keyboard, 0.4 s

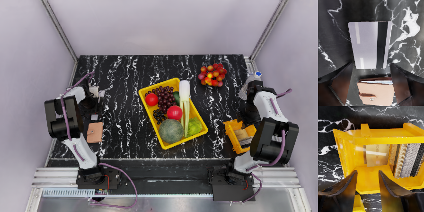R 400 873 404, 27 96 -4, 26 -11 -96, 35. L -362 948 493, 2 98 18, 100 -2 -1, 65. Camera 963, -1 86 50, 100 1 0

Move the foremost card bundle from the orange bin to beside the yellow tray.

L> r1
